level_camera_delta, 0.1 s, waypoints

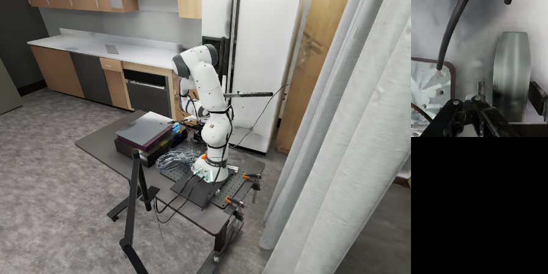R -49 945 1257, -18 97 -15, 49 22 84, 55. Camera 956, 0 58 81, 100 0 0

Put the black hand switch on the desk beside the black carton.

R501453512500497501503
